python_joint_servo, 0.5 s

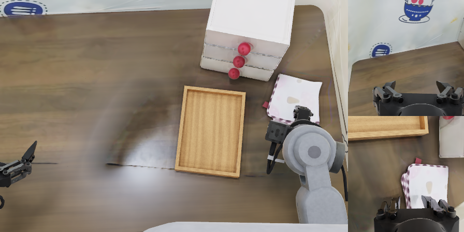R joints 103 -74 -151 117 -84 -24 -78, 389 -300 31, 40 -18 -90, 88 -19 44, 48. L joints 116 -70 -71 -135 -23 32 31, 298 334 214, 79 -21 -57, -25 -97 1, 89. Camera 113 3 1073, 27 0 -96, 1 -100 0
right.servo_j([1.797, -1.291, -2.639, 2.037, -1.474, -0.417, -1.353])
right.gripper.move(0.048)
left.servo_j([2.030, -1.221, -1.245, -2.363, -0.409, 0.562, 0.545])
left.gripper.move(0.089)

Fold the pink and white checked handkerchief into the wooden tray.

right.servo_j([1.796, -1.321, -2.633, 2.002, -1.486, -0.398, -1.311])
right.gripper.move(0.034)
